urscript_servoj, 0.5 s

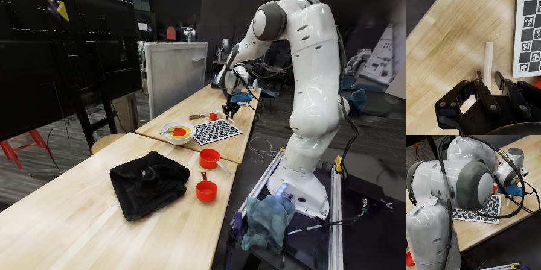R joints -13 28 -25 -118 18 142 -23, 463 -357 11, -2 1 -100, 48 88 0, 34. Camera 32 588 474, 48 -71 -52, -80 -60 8
servoj([-0.2218, 0.4903, -0.4404, -2.0612, 0.3221, 2.4754, -0.3948])
rq_move(158)

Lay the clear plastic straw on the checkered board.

servoj([-0.2288, 0.4944, -0.4310, -2.0687, 0.3382, 2.5145, -0.4079])
rq_move(255)
